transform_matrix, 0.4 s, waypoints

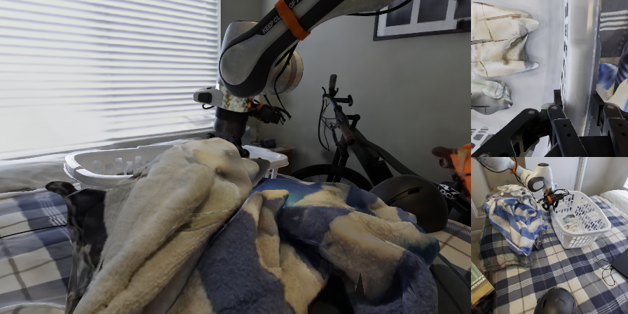R 705 -222 252, 19 -5 -98, -82 53 -19, 33. Camera 454 444 484, 30 -92 -25, -95 -31 1
matrix: -0.534 -0.824 0.190 0.705 -0.844 0.534 -0.055 -0.222 -0.056 -0.189 -0.980 0.252; gripper: 0.033

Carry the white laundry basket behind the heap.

matrix: -0.544 -0.827 0.143 0.731 -0.839 0.536 -0.090 -0.177 -0.002 -0.169 -0.986 0.249; gripper: 0.000
